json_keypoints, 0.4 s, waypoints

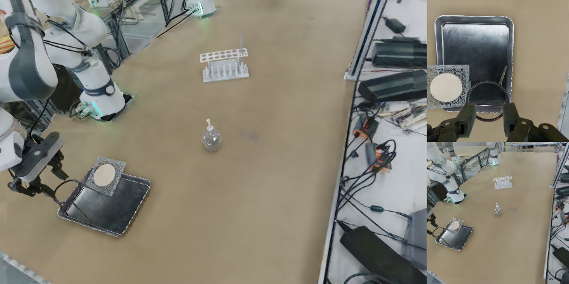R 279 -457 180, -3 2 -100, 12 -99 -2, 36. Camera 883 -588 737, -34 56 -75, 91 41 -11
{"arm": {"points": [282.1, -459.9, 299.5, 275.1, -429.3, 180.3, 282.0, -485.3, 178.9]}}

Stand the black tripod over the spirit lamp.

{"arm": {"points": [279.2, -481.0, 290.2, 275.7, -453.2, 170.2, 283.5, -508.9, 170.2]}}
